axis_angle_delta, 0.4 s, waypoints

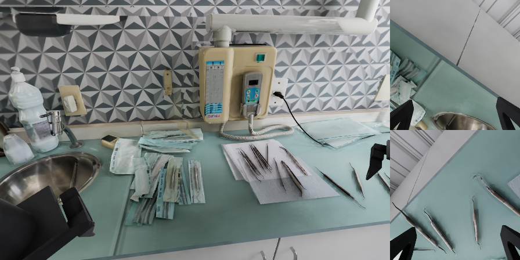R 496 -399 75, 21 -4 -98, 60 80 10, 89. L 306 251 125, 36 -5 -93, -62 73 -28, 89. Base. Camera 150 59 394, 89 1 -45, 0 -100 -1

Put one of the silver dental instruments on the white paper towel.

right position: 9.9 -3.5 -2.1; rotation: -0.23 0.54 0.81 11.0
left position: 0.0 0.0 0.0
base: 0.0 0.0 0.0
